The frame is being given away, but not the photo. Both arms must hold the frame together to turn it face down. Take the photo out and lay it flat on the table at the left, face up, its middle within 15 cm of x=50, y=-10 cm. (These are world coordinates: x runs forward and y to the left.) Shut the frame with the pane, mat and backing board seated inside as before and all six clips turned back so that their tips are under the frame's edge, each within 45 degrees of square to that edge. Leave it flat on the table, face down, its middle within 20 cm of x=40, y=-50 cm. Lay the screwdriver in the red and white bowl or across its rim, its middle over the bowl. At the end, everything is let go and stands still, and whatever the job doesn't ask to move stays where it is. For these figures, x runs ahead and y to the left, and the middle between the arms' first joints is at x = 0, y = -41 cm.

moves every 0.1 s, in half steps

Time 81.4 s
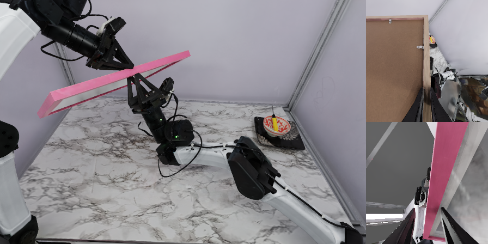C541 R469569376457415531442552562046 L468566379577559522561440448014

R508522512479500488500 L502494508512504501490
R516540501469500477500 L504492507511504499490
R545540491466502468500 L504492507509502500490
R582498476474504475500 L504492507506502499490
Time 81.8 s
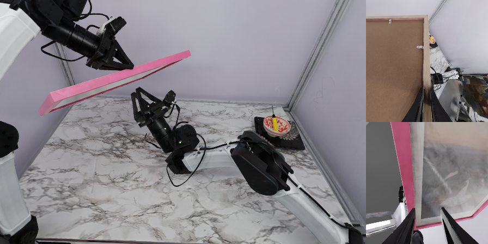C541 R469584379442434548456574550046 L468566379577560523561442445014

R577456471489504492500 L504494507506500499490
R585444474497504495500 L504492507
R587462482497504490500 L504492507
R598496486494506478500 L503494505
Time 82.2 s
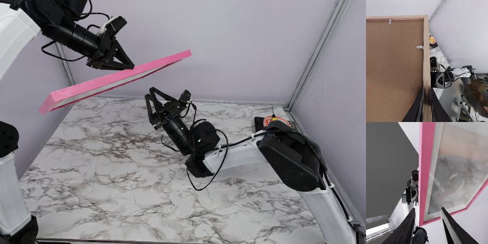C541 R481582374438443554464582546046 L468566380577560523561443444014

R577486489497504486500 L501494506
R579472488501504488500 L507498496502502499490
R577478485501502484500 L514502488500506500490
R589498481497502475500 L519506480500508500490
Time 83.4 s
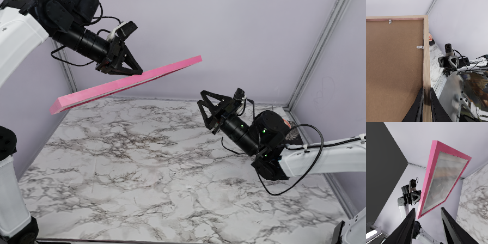C541 R517581370430471565494593536046 L474568376578560518557444440014

R565516486496500473500 L506506477500506500490
R565514488496500473500 L508508476500506500490
R564528491493500468500 L510508475500506500490
R577544489488502461500 L511508472498508501490
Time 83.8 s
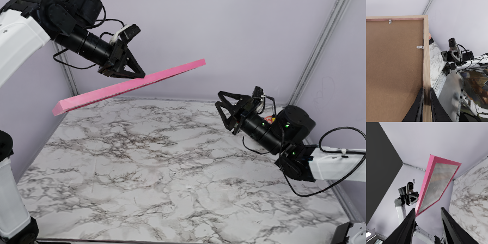C541 R529581370430481568506594532046 L476569373579560516555444438014

R588540493487504460500 L514508469498510501490
R586540494487504460500 L514508469498510501490
R578552495484502459500 L512512470498508501490
R574564501481502456500 L515516463498510501490
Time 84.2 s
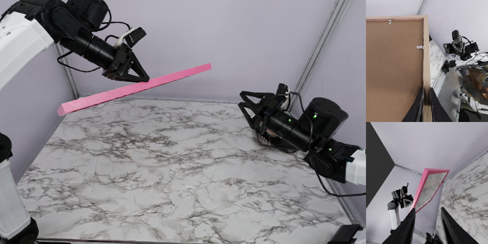C541 R545581370433494574521594527046 L479570370579560512552444436014

R575568503480502454500 L518518460497512499490
R571560503482500458500 L518516460499514498490
R573544504485500461500 L525526450499518498490
R573528504488500461500 L531534440499524498490
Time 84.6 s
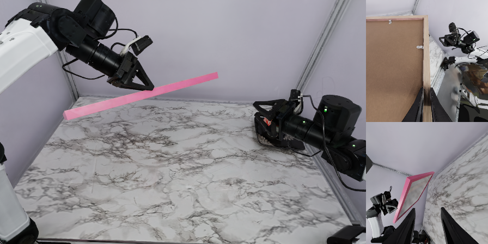C541 R558591372438516577540591513046 L483574365579561507549444433014

R569520504491500464500 L535536434499526498490
R566518503491498464500 L538540428499530498490
R563522502490498465500 L538544428500532496490
R564520504490498465500 L537548426502534495490
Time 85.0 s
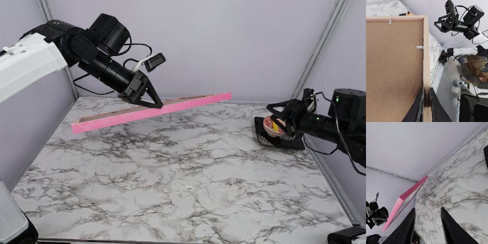C541 R571594374446531578555584504046 L489582355578562496540445427014

R546514502494496474500 L527534442500526496490
R536520505492494475500 L527536442500526496490
R532524507491494473500 L528538444502526495490
R537522511490494470500 L531554436502532495490
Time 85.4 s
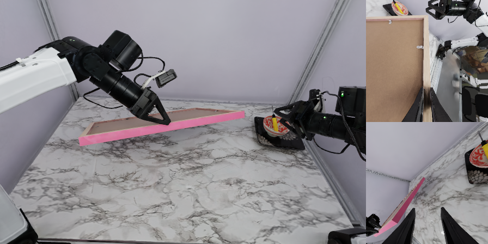C541 R578598374452543576565576498046 L495589348577562487531446422014

R531512509495494476500 L523544447500526496490
R520514510492492475495 L524546444500526496490
R512522510489492474495 L524548444502526495490
R510524515488492470500 L528560439505530496490
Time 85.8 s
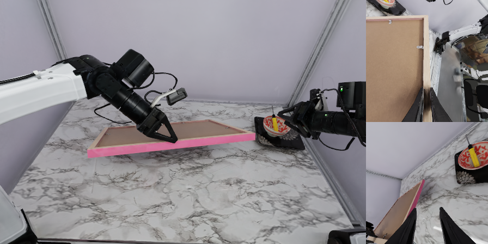C541 R582602375457554572573568493042 L499598341575563479521447418014

R509518513493494477500 L518544451503524496490
R502522513490492476495 L516548450503522496490
R492526515487490473495 L516556455505520497490
R487528520484490472500 L516568455507520496490
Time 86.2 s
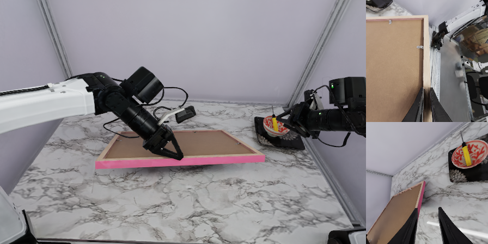C541 R583606377462564566580559489037 L503606334573563473511450414014

R484534521482488469494 L511576450509518500490
R485540519479490466494 L511578450513516500490
R486536518481490469500 L508570462517512498490
R485538519480490468494 L503570470521508497490
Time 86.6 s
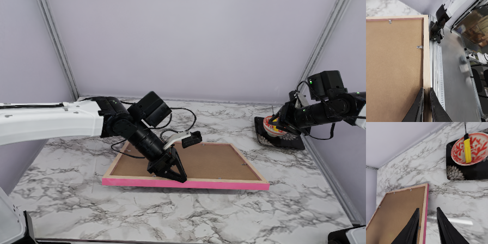C541 R579612379468577556588546487031 L506618326570565470503455411014

R486542518479490466494 L499574471521504498490
R487536515481492469500 L495570476520502499490
R486540516479490470494 L494576474523500502490
R487542515477492467494 L492584475523500502490
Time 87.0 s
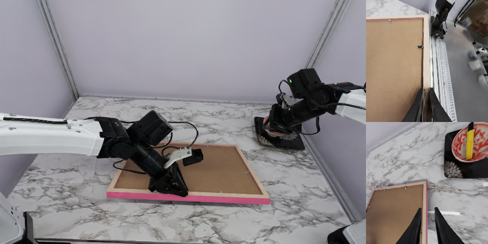C541 R577619381478586545594532486023 L507628322570567475499466406014

R490536516481492469500 L489578478521498503490
R494526510488494479500 L489584481524496504490
R503514501494496487500 L489590481525494506490
R507500501499498494500 L486580485522494505490
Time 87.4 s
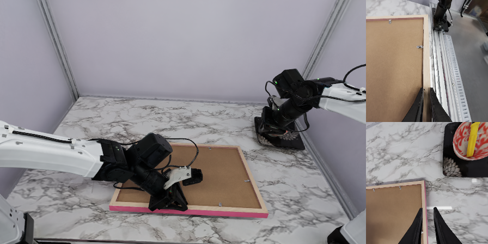C541 R575623382485591538597522486021 L507637318571568482497477403014

R503496505 L486578489521494506490
R499496507 L486574494519494506490
R499494507 L487570497519494506490
R499496507 L489570501519492506490
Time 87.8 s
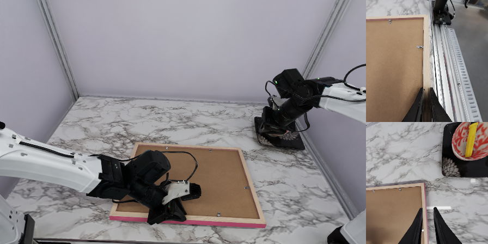C541 R576623382486592538597520487021 L507645314571569488496487401014

R498498505 L489566505517492507490
R498500505 L488562508515492508490
R497502504 L487554511512492507490
L486552512512494507490
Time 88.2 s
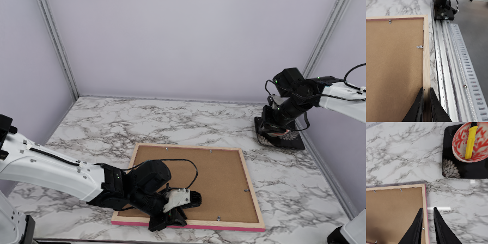C541 R576622383486591538597520488021 L507650313571570492497492400014

L484552512511494508490
L484552512512494507490
L485552510512494507490
L484550508511494508490
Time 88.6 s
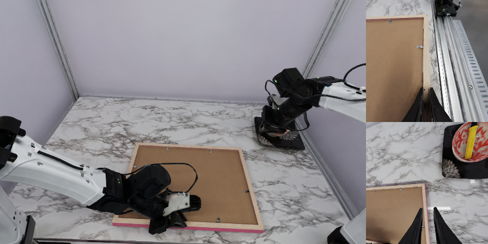C541 R576622383486591538597520488021 L507653313572570495497496400014

L484542508508492507490
L483536511506494508490
L483534511506494508490
L483532511504494509490
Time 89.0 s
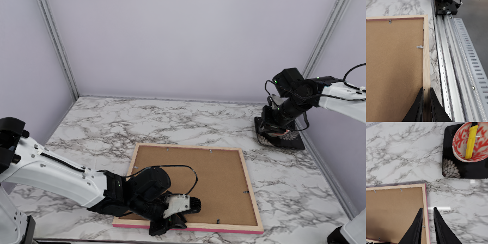C541 R575622383486591538597520488021 L507654313572570496497497400014

L483532511504494509490
L483530511504494507490
L484524508502494508490
L485520505499494507490
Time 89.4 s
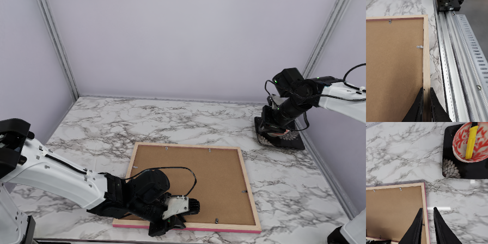C541 R575622383486591538597520488021 L507656314571570498497500400014

L487514502499496507490
L488512499496496506490
L490510498496498506490
L492510497496498506490
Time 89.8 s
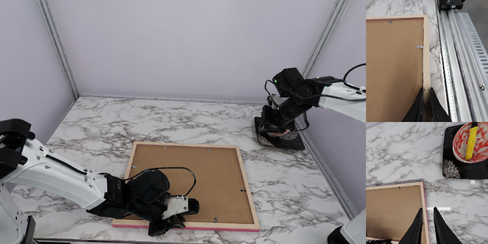C541 R575622383486591538597520488021 L506656315571570500498501400014

L492508497495498504490
L493508495495498504490
L492508497495498504490
L494508496495498504490
L492508497495498504490
L494508496495498504490
L494508496495498504490
L494508496
L494508496
L494508496
R476516505494496496500 L494508496497498504516
R453532508488494495500 L494506496497500504516
R436542511484494495500 L494506496497500504515
R429536515484496495500 L497490495
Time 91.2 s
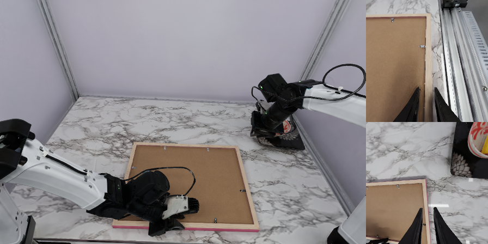C541 R568630383487594531598516492021 L506657316570571502501501400028

R432526516486498494500 L500474491
R437520513486500494500 L504462494
R437528508483500493500 L509444496
R438532506480500492500 L514434497500504496500
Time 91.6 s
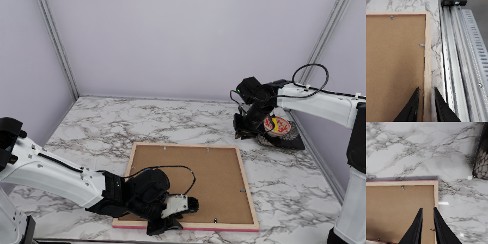C541 R556637386489596524599513495021 L505654315568573501501500400028

R442532504480500492500 L515436495500506496500
R439532503480500492500 L506454495496496500500
R440534500480498490500 L496472497491484504500
R444530499480500490500 L490484498487478506500
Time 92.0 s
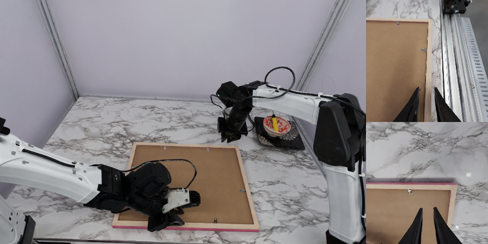C541 R544644389492598516600509497021 L505650316567574503506498400028

R442532500478498491500 L491486500486472507500
R442534495477498489500 L495482503486470507500
R445532493477498489500 L495478504487470506500
R462532485478500491500 L494478505486466507500
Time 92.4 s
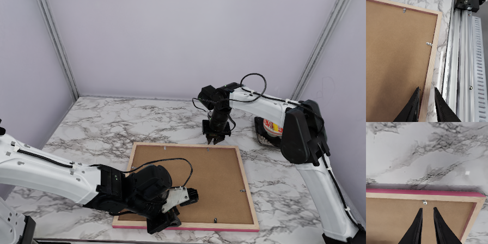C541 R533652392495599509600505500021 L502651316561579507521492403028

R480530477480502492500 L489480505482460509500
R499514476484504495500 L487482504481456511500
R506498481489506496500 L485484505479454512500
R507486488493506499500 L483486506480452514500
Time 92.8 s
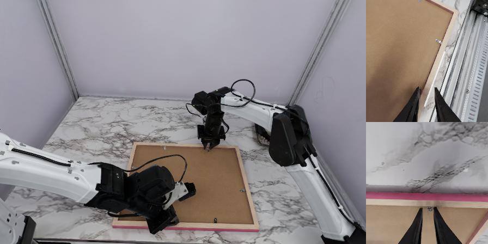C541 R531657391498600504600502500021 L500650317554583512541486410028

R504484489496504500500 L481488507478452515500
R504484489496504500500 L478492506479450517496
R505484491496504500500 L476496505477450518500
R503484492 L471502505478450520500
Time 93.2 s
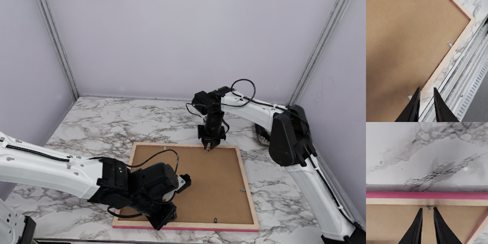C541 R531656390498600503600502499021 L498648318545588516563481424025

R502486495 L470508506477450522500
R502492495 L468510507476450523500
R503498496 L468510507476450523500
L469510504476450523500
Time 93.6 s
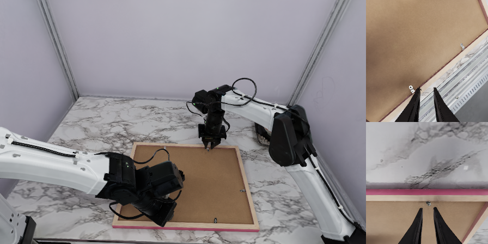C541 R532655389499600502600501498021 L495649318534593515580480443025

L467510505477450522500
L464510509478448524500
L462508510477448525500
L462508510477448525495
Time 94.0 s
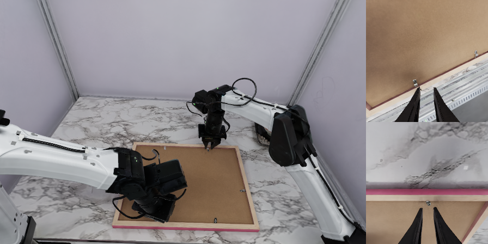C541 R532655389499600502600501498021 L492650319523597512592483466025

L463506507476448523495
L462508503474450524500
L462508499471450523500
L468512498477464520500
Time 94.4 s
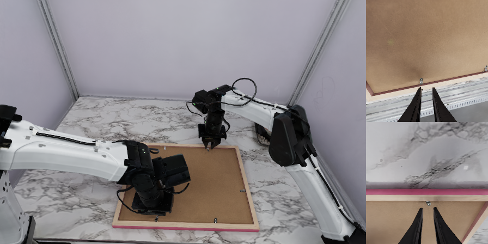C541 R532655389499600502600501498021 L489650321513599508599488490021

L473516495482478518500
L479518493487490515500
L483520493489496514500
L487516495490498512500
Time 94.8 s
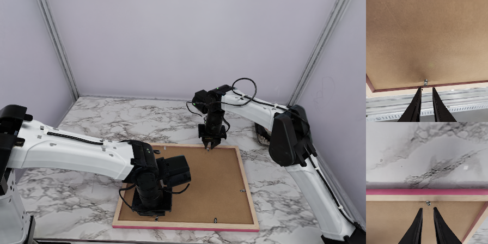C541 R532655389499600502600501498021 L486653321507600504600493498021

L489510496493498508500
L492504497494500505500
L493500499494500505500
L493500499494500505500
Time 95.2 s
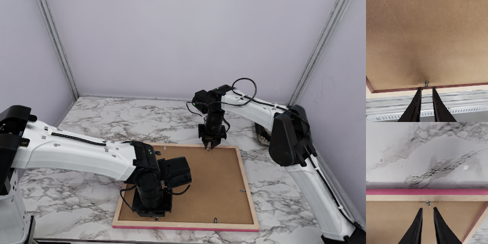C541 R532655389499600502600501498021 L486654320506600504600495498021

L493500499494500505500
L493502499495500504500
L492502497
L494502496
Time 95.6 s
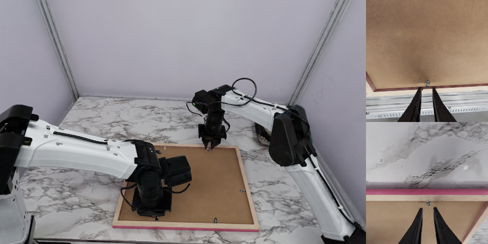C541 R532655389499600502600501498021 L486654320504600502600496499021

hold
hold
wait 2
R502506499497500499500 L505508502499502503500
R502510499 L507516501
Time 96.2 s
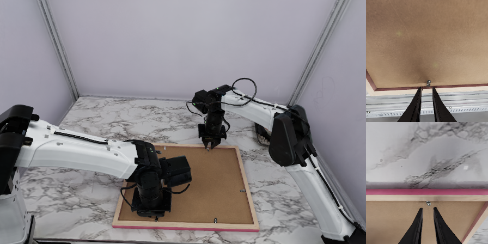C541 R532655389499600502600501498021 L485654320503600501600497499021

R503514501 L510520502498502505500
R501518502 L507516501
R502522499496500497500 L510510502499502503500
R502524499 L507508501
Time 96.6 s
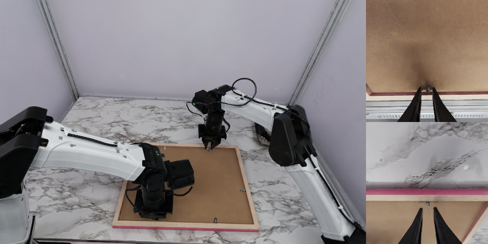C541 R532655389499600502600501498021 L486657320499600500600501499021

R502528499494500496500 L507508501
R502532499494500496500 L503510501499500503500
R500534500494500496500 L504510500
R500534500494498496500 L504508500
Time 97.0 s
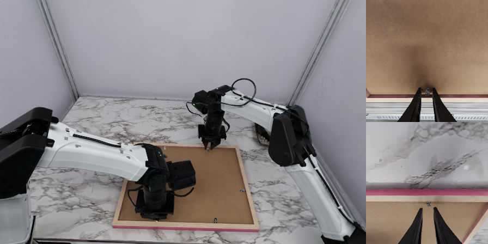C541 R532655389499600502600501498021 L486658320498600500600502499021

R500532500 L503506501
R500528500 L502506499
R500524500 L502506499
R500524500 L502506499
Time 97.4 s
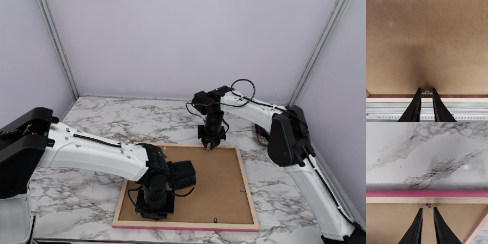C541 R531656390499600501600501498021 L486658321498600500600502499021

R502524499 L502506499
R502524499 L502506499
R503518496 L502506499
R502506499 L502506499
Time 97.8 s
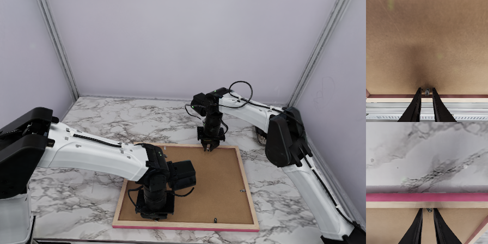C541 R531658389500600500600500499021 L486658321498600500600502499021

R502506499 L502506499
R502506499 L502506499
R501506497 L500506500
R501506497 L499506498
R502506499 L499506498
R502506499 L499506498
R502506499 L500504500
R499506498 L499504498
R501506497 L499504498
R501506497500502500480 L499506498498500501479
R502506499500502500480 L499506498498500501479
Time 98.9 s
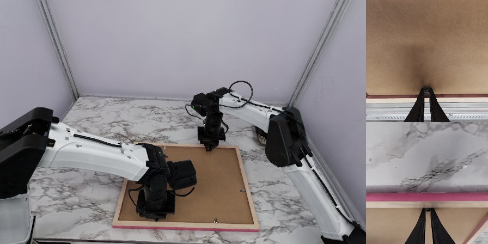C541 R532658389500600499600500499009 L487658320499600499600501499009

R499506498500500500490 L496506500501500502490
R500506500500502500494 L496504500501500502493
R500506500500502500494 L496504500501500502493
R500506500500502500494 L496506500499500503493
R500506500 L496506500
R500506500 L496504500
R500506500 L496504500
R500506500 L496504500
R500506500 L496504500
R500506500 L496504500
R500506500 L496504500
R500506500 L496504500
R500506500 L496504500
R500506500 L496504500
R500506500 L496504500
R500506500 L496504500
R500506500 L496504500
R500506500500454500494 L496504500501548502493
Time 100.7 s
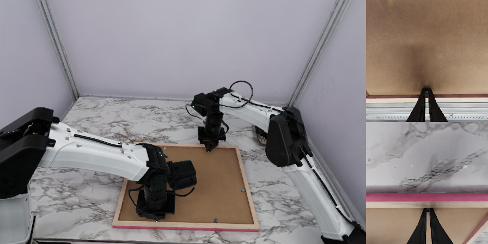C541 R532658389500600499600500500007 L487658320499600499600501498007

R500506500502406499494 L496504500501594502493
R500506500501364497494 L496504500499636503493
R500506500501344497494 L496504500499662503493
R500506500501332497494 L496504500499676503493
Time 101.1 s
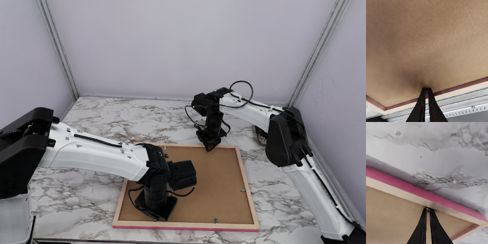C541 R532658389500600499585500553007 L487658321499600499585501447007

R500504500501326497494 L496504500498682501493
R500504500501324497494 L496504500498682501493
R500506500501322497494 L496504500498682501493
R500506500501368497494 L495504498498634501493
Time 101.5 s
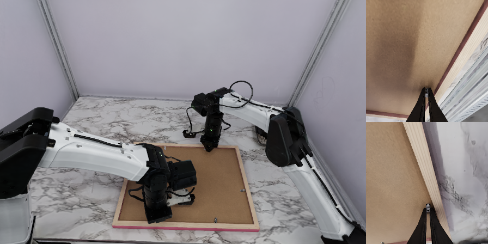C541 R532658389500600500523500597007 L487658321499600500521500402007

R500506500502416499494 L495504498499586503493
R500506500502456499514 L495504498499546503514
R500506500500478500509 L495504498499524503508
R500506500500488500508 L495504498499514503507
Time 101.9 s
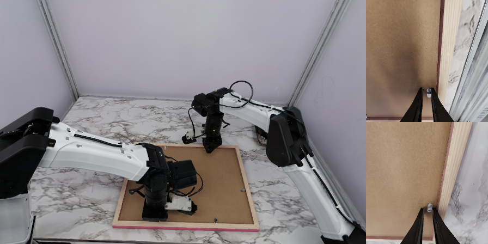C541 R532658389500600499498501600017 L487658321499600501495501400016

R497506504502492499500 L495506494496510502500
R499506503 L495504494496506502500
R499506503 L495504494496506502500
R499506503 L493504495
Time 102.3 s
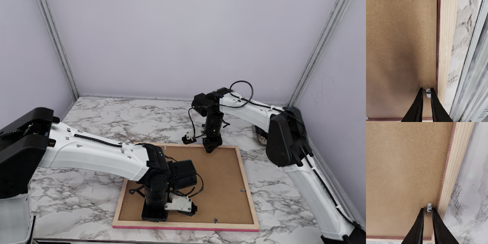C541 R532658389500600499496501600016 L487658321499600501493501400015

R498466505509498505500 L496466495
R495426509515498508500 L500424496
R495412509516498510500 L501412497
R495400509519498511500 L501406497
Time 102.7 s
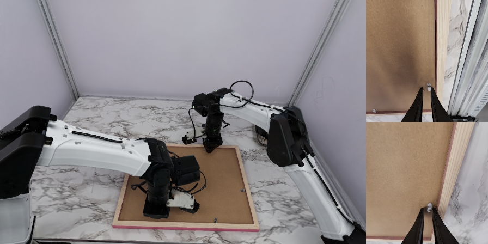C541 R532658389500600500495500600016 L488653322498600501492500400015

R511398486519514511500 L475428517499486498500
R530400461516530510500 L450440540499470498500
R545408442513544509500 L440442563500456496500
R540414449518554509500 L435442572501448493500
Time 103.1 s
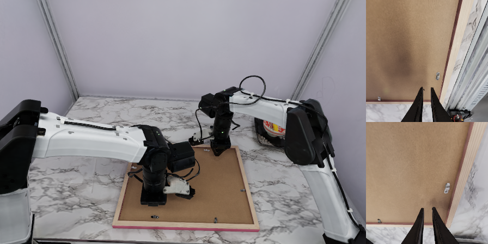C541 R539653380502600497503503600016 L485650327496600500502500400015

R532426456519558511500 L432450567501446493500
R529436455519562511500 L436456560501446493500
R522444449518562509500 L446460558501446493504
R515446448518562509500 L456462560501444493500
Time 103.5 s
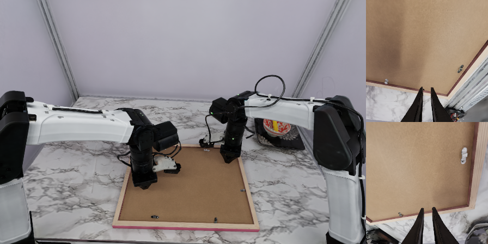C541 R547649368502600497532502595016 L475647341498600500531501405017

R503448447518562509504 L467466561501444493500
R498454445516562510500 L479468562503444492500
R492460444515564508500 L493470568502444490500
R488464444513564509500 L501478571502444490500
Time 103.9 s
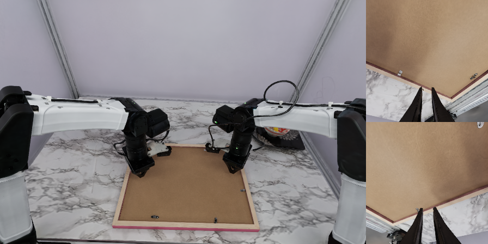C541 R549648357503600497556500583020 L471646352499600500555501417018

R483466444513564509500 L504482572503442492500
R483468444513564509500 L505482569503442492500
R481470443513566509500 L510480571503442492500
R477472444512566510500 L513480572503440492500
